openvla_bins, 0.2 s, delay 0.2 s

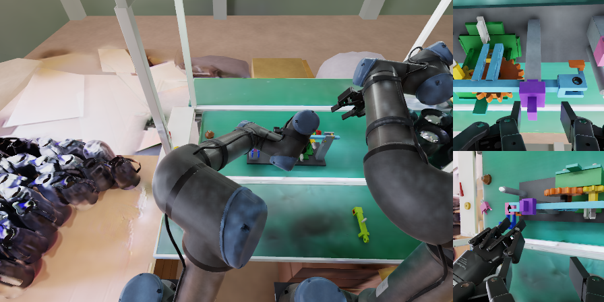R 418 -141 836, -55 39 74, 83 38 42, 59. L 261 -76 971, 8 4 100, -100 -4 8, 42. Camera 914, -1 -65 -76

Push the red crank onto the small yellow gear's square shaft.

128 128 128 128 128 128 172 106 133 116 140 157 150 123
